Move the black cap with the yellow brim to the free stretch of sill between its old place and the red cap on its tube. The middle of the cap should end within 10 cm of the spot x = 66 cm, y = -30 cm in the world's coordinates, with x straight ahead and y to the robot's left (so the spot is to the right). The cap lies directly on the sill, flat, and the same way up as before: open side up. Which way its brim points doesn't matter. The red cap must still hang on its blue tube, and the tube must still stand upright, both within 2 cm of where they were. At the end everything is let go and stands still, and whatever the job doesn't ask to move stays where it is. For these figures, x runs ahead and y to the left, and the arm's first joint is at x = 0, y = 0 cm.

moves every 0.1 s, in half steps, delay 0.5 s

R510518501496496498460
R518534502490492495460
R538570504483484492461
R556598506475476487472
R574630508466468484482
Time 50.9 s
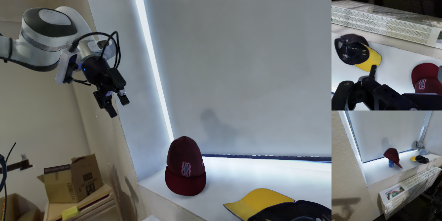C500 R470495375526596494433522571088e373431288

R586650507460462483492
R594662506458460483500
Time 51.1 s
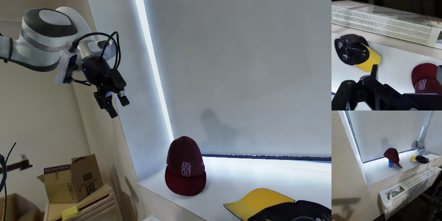C500 R470495374526596494433522571085e373431288

R598666507458460483500
R602664505458460483500
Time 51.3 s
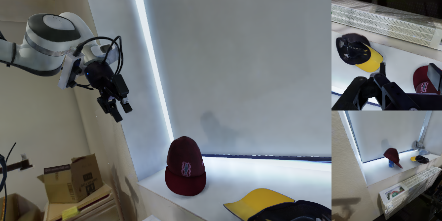C500 R472500374528596490432527568059e374430290

R602664507458462483500
R602664507459462485500
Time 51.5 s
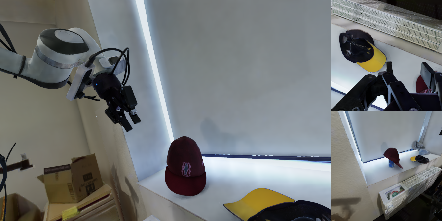C500 R477509375533593485428535560046e378427294

R604664509461464486500
R604652509465466488500
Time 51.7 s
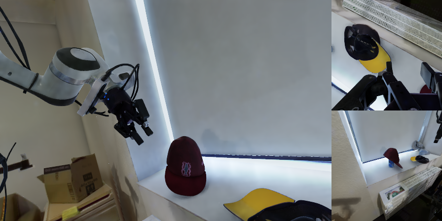C500 R484521375540589478425545548046e383424302

R604644509469468489500
R594620506475474489500
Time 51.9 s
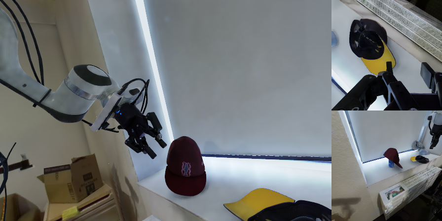C500 R491532374547584472423555533046e391421312

R587598500477478489500
R573570496481484490500
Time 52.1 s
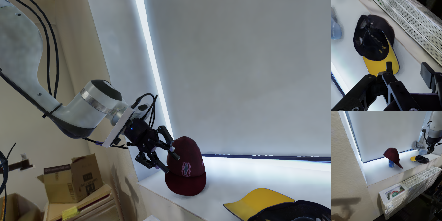C500 R496541373553579469423560522046e399420319

R561548495487488491500
R547526497491492491500
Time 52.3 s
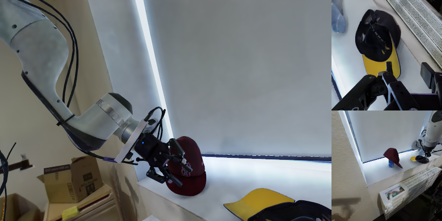C500 R505554372560572466425565504046e414422330

R534512498495496491500
R524502499497498494500
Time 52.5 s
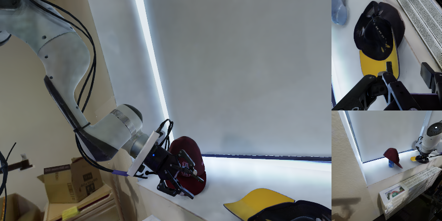C500 R511564371564568466426567494046e425425336

R518496498
R514494498
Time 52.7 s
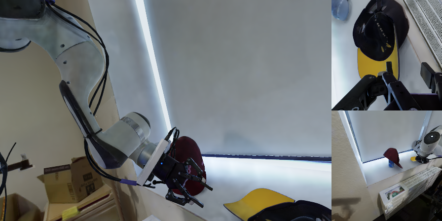C500 R515570371567566465427567487046e432429340

R513492495
R513492495
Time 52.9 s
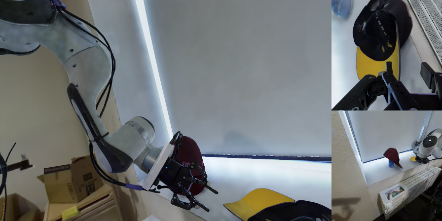C500 R518573371568564465428568484046e436431342

R510494497
R506496499
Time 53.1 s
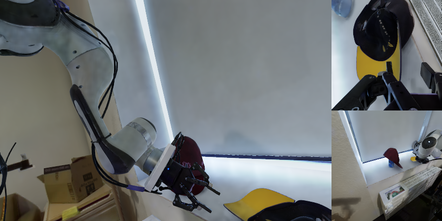C500 R519573371569564465429568483046e437432342

hold
hold
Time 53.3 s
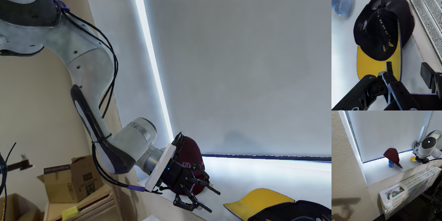C500 R519573371569563465429568483046e437432342

hold
hold
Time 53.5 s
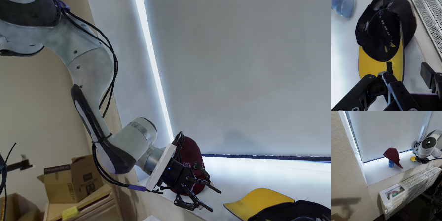C500 R520573370570563465429569482046e437432342

R509510495
R519520492
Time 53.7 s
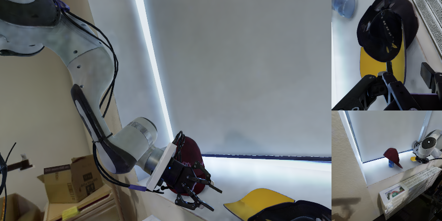C500 R520572370570562465430569482046e437432342

R530530485
R536538482
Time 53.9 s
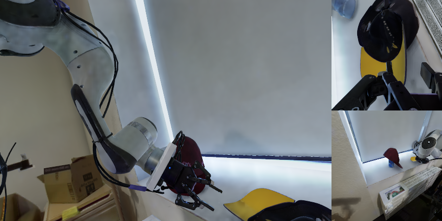C500 R520572370570562465430569483046e437432342

R534540484502502502500
R531538489
R523530496
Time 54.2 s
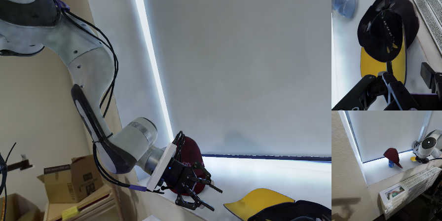C500 R521572370571562465430570482046e437432342

R514522502
R508514505
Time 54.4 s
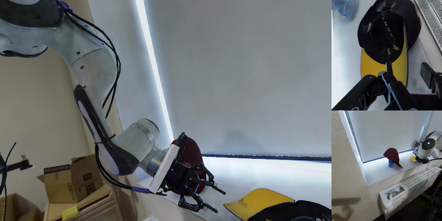C500 R523574369571561465431570482046e439433343

R504510504
R502508504504500502484
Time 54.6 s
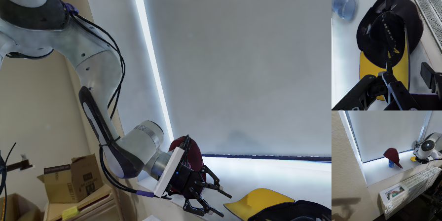C500 R525576367571561464431570482046e441434343

R500506504504500502484
R500506502504500502460
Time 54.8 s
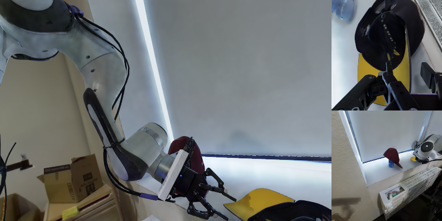C500 R528578366571561464431570483046e444436344

R500506502502500504468
R500506502502500504470
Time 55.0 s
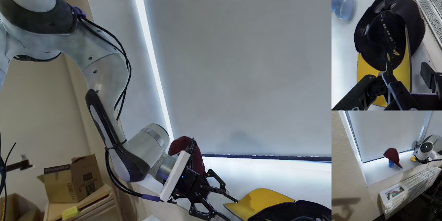C500 R528579366571561464431570483046e445437344

R500506504502500504478
R498504502502500504489
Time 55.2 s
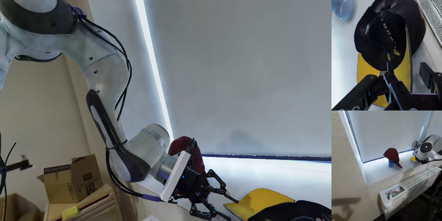C500 R529579366571561464431570483038e445437345

hold
R500500500
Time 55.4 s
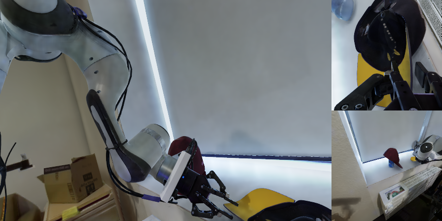C500 R529579366571561464431570483030e445437345

hold
R498488500
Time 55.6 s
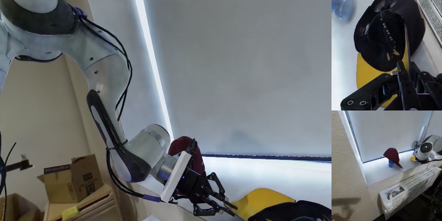C500 R529580366571561464431570483007e445437345

R498476502
R499448510
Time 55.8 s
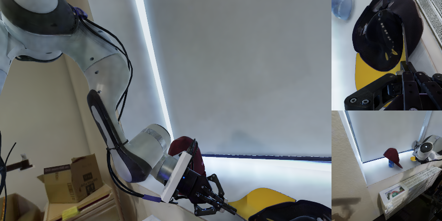C500 R529580366570562464430570484001e445437345

R500420518
R506404537
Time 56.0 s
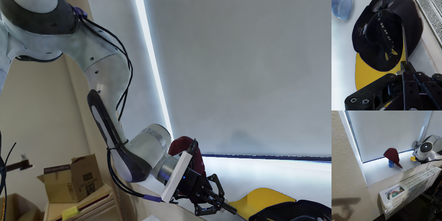C500 R529580366570562464430570484000e445437344

R510398553
R510416570
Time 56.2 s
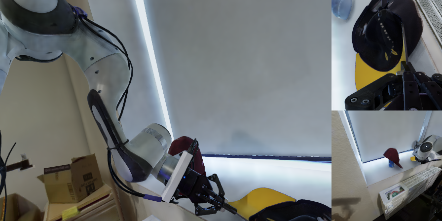C500 R529580367570562465430570484000e445437344

R512438578
R510462570
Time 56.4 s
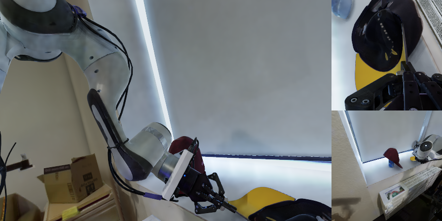C500 R530579367569563465429569484000e445437344

R510478557494500495499
R508490537494502495499
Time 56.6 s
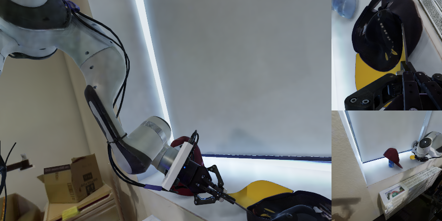C500 R531573370569563465429569484001e442435343

R506498523492504497499
R501498510492504497499
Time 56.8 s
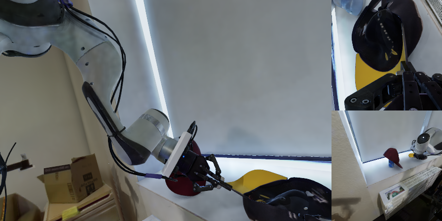C500 R532568374569564465429569485001e440433342

R500496504492504497499
R496494500492504497499
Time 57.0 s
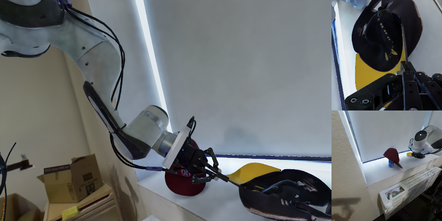C500 R534564381570564467429569485001e439433343

R496492500494504497499
R494490499494504497499
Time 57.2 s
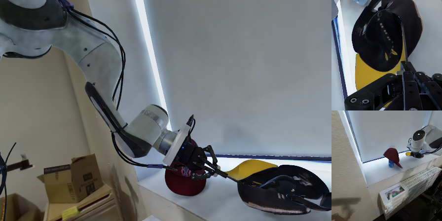C500 R534564385570564468430569484001e439434344

R494490499494504497499
R494492499494504497499
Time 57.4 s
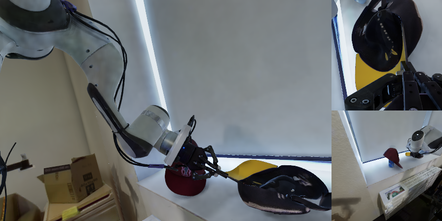C500 R535564385570564468430569484001e440434345

R496494500
hold
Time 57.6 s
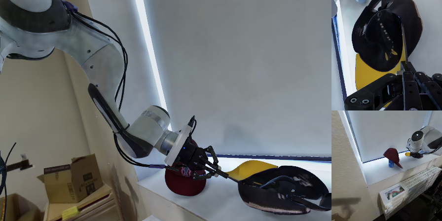C500 R535565386570564468429569484001e441435345

hold
hold
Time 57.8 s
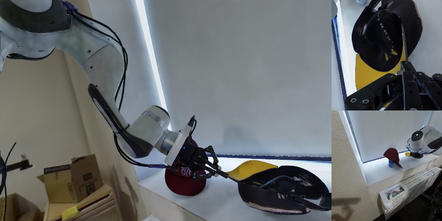C500 R535564385570564467429569484001e440435345

hold
hold
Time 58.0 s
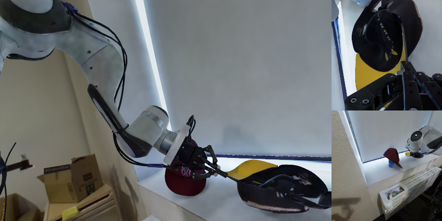C500 R534564386570563465430569484001e440435345

R505498507500492500499
R508494515500486500499
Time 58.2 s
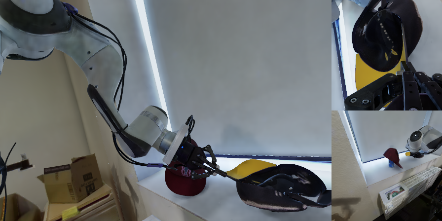C500 R534563386570562465430570484001e440435346

R516490534500472500499
R524488553502458500499
R529504564504446500499
R531520566504438502499
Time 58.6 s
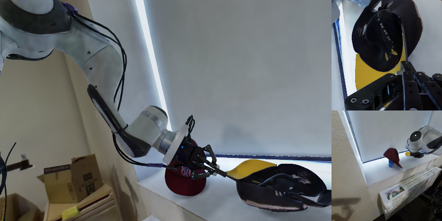C500 R534563386570562464430570483001e440435346

R525544549502436502499
R516566534504440504499
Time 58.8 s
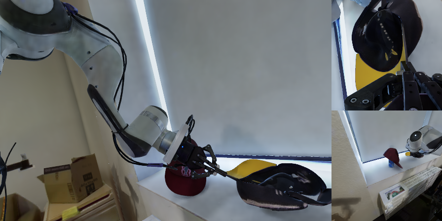C500 R534563386570562465430569482001e440435346

R506576521504448504499
R499578512505454507499
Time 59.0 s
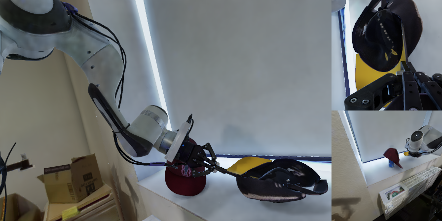C500 R536562391574561473433570474001e440435346

R495566510505462507499
R493556507505468507499
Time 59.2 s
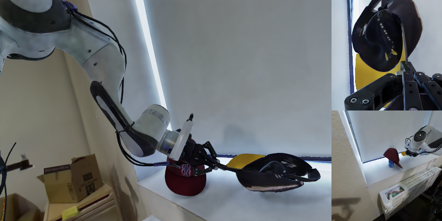C500 R538562395577561481437570466001e441435345

R493544507505480507499
R491536507505488507499
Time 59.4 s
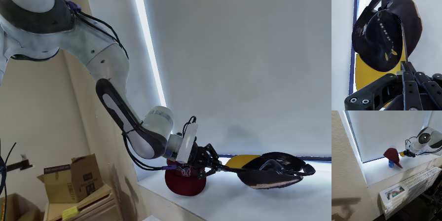C500 R540566398580560496446570453001e444436345

R489526507505492507499
R489520507505494507499
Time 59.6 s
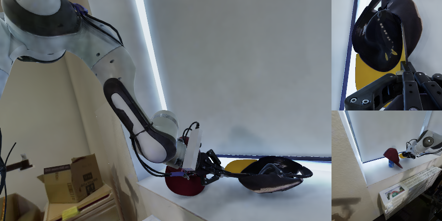C500 R541570399580560503450570448001e446438345

R490514503505496507499
R490512503505496507499
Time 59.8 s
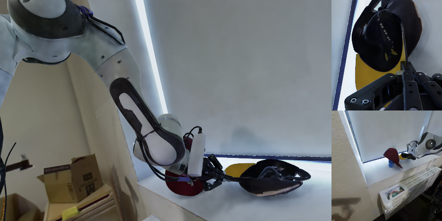C500 R541575399579560511455569444001e449440345

R490510501505496507499
R488510501505496507499
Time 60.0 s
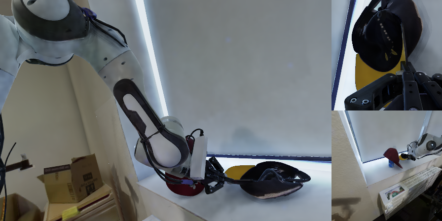C500 R541577399579560513456569443001e451442345

R488510501505496507499
R488510501505498507499
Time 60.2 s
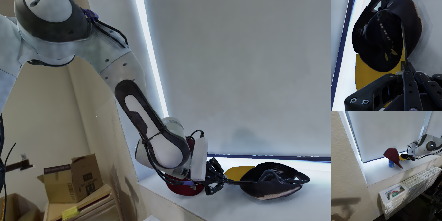C500 R541578399579560513457569442001e451442346

R490508499505498507499
R494506499
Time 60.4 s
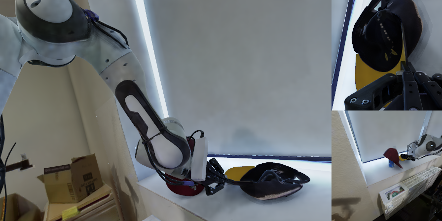C500 R542578400579560513457569442001e451442346

R496502500
hold
hold
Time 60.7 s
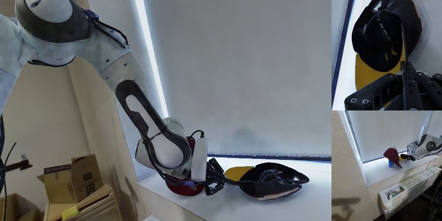C500 R541578400578561514457569442001e451442345

hold
hold
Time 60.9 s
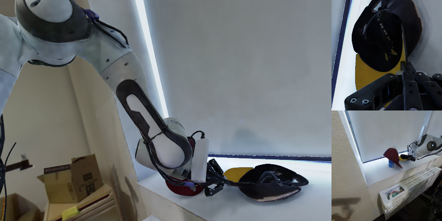C500 R540579400577562515456569443001e452442345

hold
hold
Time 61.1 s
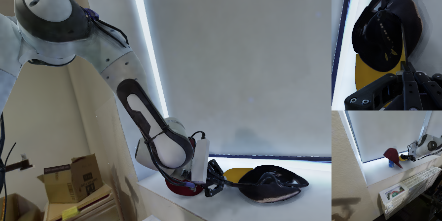C500 R540579399576563516455569444001e452442345

hold
R500498498498500498540
